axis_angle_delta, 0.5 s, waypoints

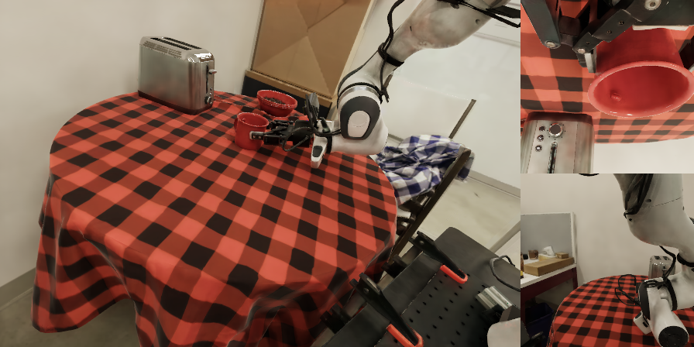R 671 -42 51, 77 59 -23, -61 79 0, 81. Camera 168 407 345, 59 -60 -54, -59 -77 22

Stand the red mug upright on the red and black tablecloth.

position: -0.1 0.2 -0.2; rotation: 0.04 -0.15 -0.99 0.4; gripper: 8.8
